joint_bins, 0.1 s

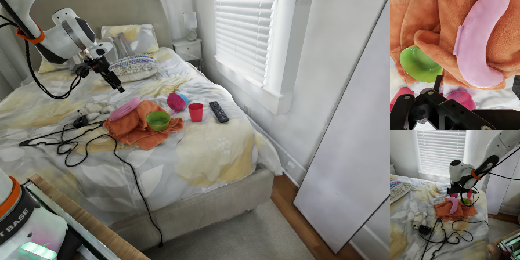R joints 30 31 5 -109 -32 142 76, 561 338 192, 25 -17 -95, 31 95 -9, 89. Camera 44 -428 535, 67 47 -58, 52 -85 -9

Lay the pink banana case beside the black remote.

128 131 127 128 126 130 130 255
